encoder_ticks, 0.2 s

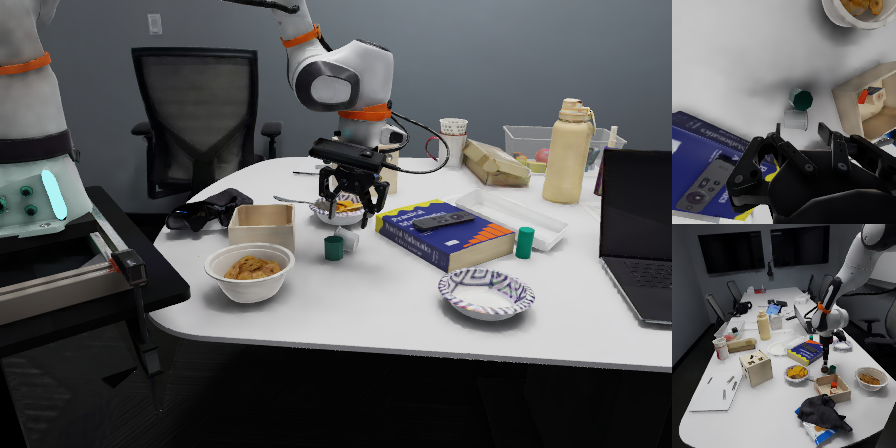R joints -23 38 4 -121 6 153 -57, 509 -162 67, -7 11 -99, -51 85 13, 68. Camera -61 -921 449, 54 75 -38, 82 -58 0
1787,2483,2093,674,2115,3792,1396,68

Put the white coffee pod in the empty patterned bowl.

1789,2548,2096,707,2108,3822,1388,68
